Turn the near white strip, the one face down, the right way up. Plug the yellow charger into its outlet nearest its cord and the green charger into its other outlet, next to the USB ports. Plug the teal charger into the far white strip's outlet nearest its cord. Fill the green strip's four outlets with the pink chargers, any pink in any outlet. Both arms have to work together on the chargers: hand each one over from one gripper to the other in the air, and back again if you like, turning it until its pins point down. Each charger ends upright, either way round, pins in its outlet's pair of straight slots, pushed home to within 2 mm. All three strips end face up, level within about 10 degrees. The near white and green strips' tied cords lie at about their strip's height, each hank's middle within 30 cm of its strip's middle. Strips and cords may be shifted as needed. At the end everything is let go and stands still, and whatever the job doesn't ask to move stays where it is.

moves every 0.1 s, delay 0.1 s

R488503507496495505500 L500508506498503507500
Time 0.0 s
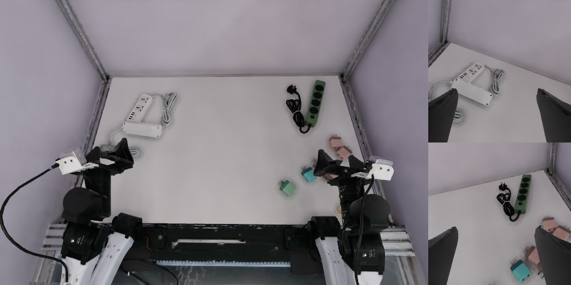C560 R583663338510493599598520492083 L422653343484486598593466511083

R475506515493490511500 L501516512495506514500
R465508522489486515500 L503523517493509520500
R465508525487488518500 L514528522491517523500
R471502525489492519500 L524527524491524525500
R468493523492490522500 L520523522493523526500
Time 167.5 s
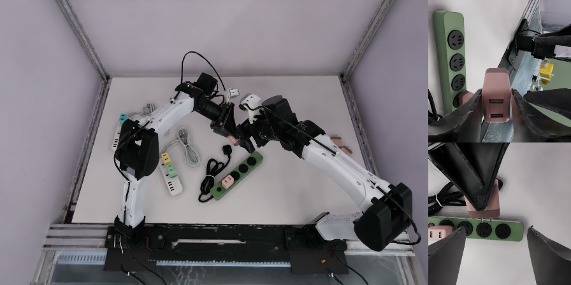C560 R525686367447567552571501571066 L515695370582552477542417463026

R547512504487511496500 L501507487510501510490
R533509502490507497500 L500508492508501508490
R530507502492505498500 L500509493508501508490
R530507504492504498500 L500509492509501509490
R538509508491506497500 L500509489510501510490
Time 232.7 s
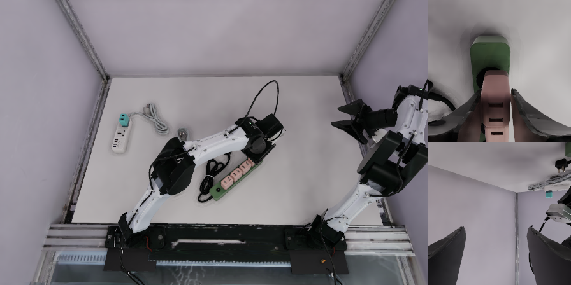C560 R601688384446577533447499415065 L533722362528593523566499425026

L492522494497501505490
L487528491496501508490
L482535488494501510490
L480539486493501512490
L500500500500500500490
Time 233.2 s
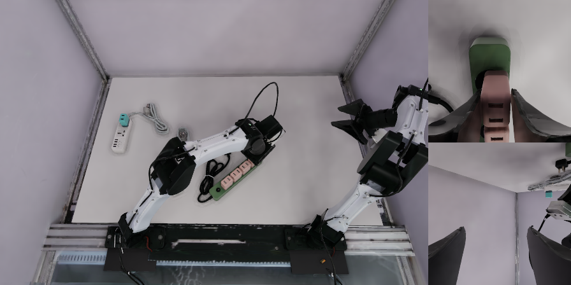C560 R601688384446577533447499415065 L533724362528593523566499425026

L500500500
L500500499
L499499499
hold
L499498499
L499498499
L499498499500500500540
L499498499500500500540
L499498499500500500537
L499497499
L499497499
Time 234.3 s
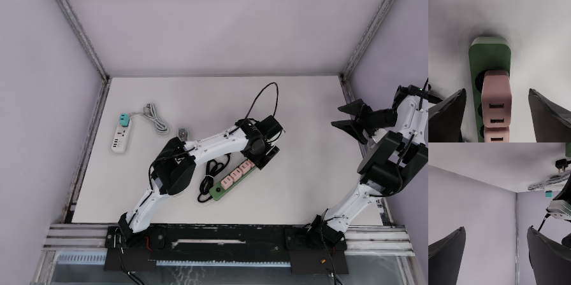C560 R601688384446577533447499415065 L533724362528593523566499425065

L499497499
L500497500
L501475500
L501455501
L496437501
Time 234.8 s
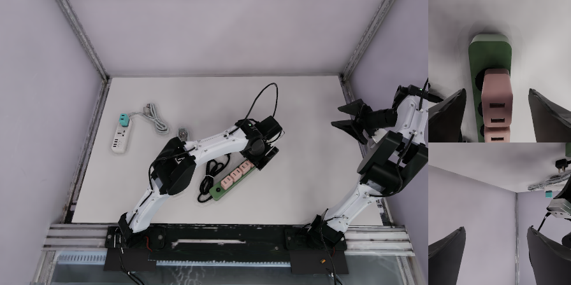C560 R601688384446577533447499415065 L532723362527594522566499425065

L490430501
L468443498
L450452496498500503500
L443458496498501503500
L446461497
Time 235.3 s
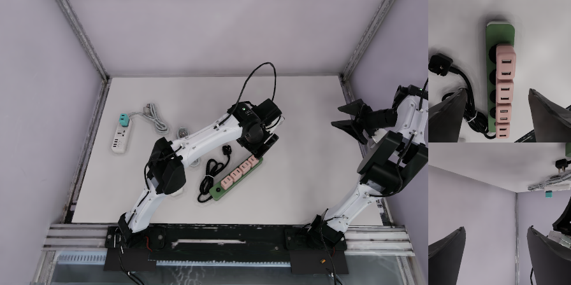C560 R601688384446577533447499415065 L526704363527593523567498426065

L457467497
L472480495501503500500
L478486495500503500500
L481488496500503500500
L481486497
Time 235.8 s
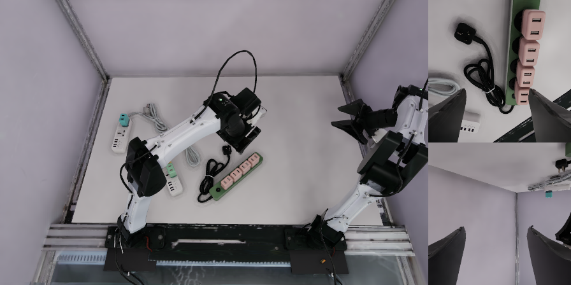C560 R601688384446577533447499415065 L512696363526594523568499426065

L481484498
L484483497501502498500
L487485496501502498500
L488487496
L488488497
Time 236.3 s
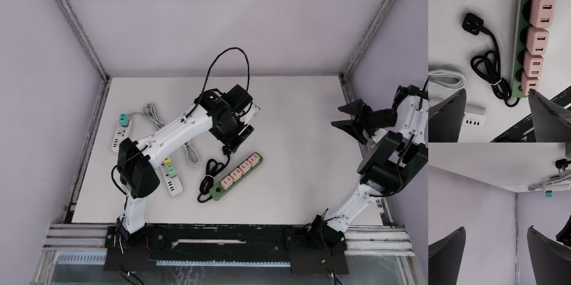C560 R601688384446577533447499415065 L507694364527594523568498426065

L488488497
L490488497
L492489497
L495490496
L496492496
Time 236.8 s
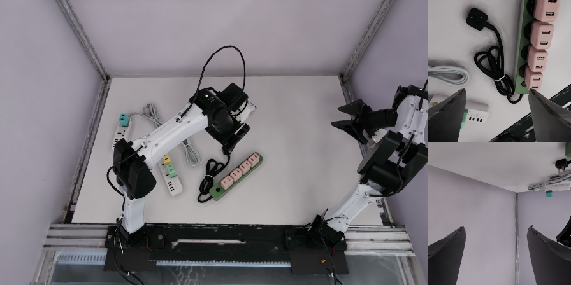C560 R601688384446577533447499415065 L504692364527594522567498426065

L497492497
L497492497
L497492497
L498493498
L499496499
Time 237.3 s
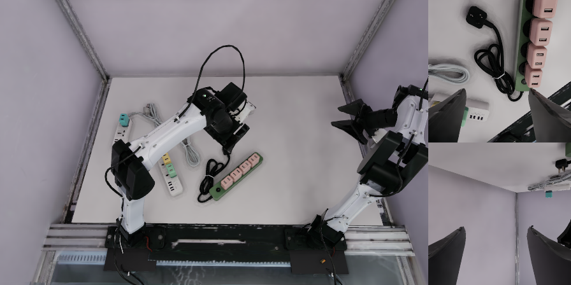C560 R601688384446577533447499415065 L503691363528593523567498425065

hold
L501503501
L501503501
L501502501
L501502501
L501502501
L501502501
L501502501
L501502501
L501502501
L501502501
L501502501
L501502501
L501502501
L501502501
L501502501
L501502501
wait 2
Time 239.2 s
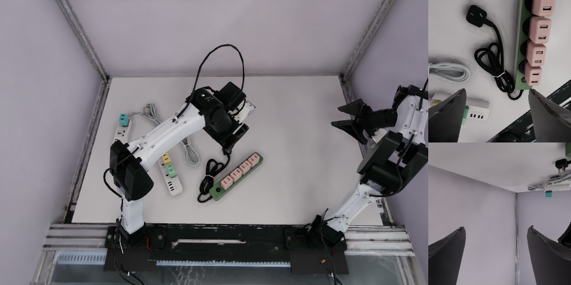C560 R601688384446577533447499415065 L503690363528593522566498425065

hold
hold
hold
hold
hold
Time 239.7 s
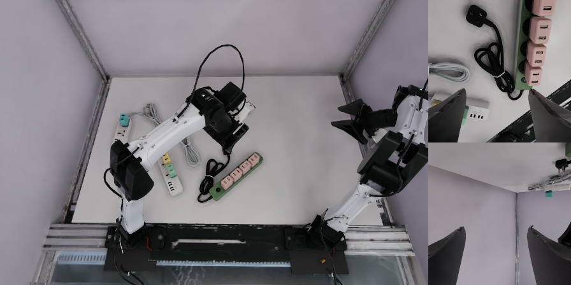C560 R601688384446577533447499415065 L503690363528593522566498425065

hold
hold
hold
hold
hold
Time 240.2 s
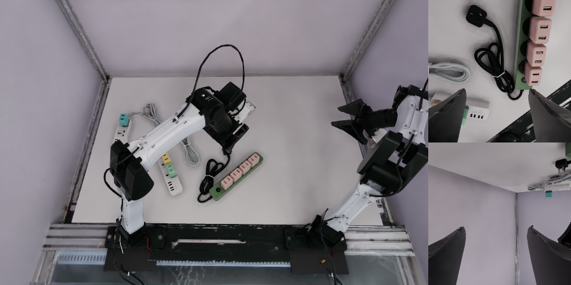C560 R601688384446577533447499415065 L503690363528593522566498425065

hold
hold
hold
hold
hold
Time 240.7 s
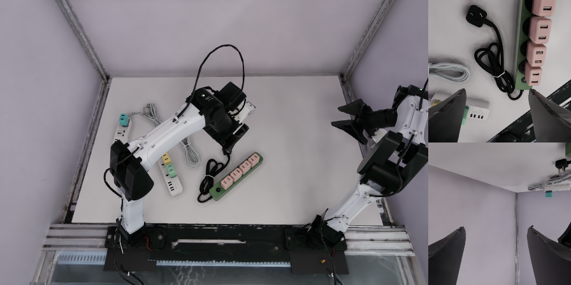C560 R601688384446577533447499415065 L503690363528593522566498425065

done
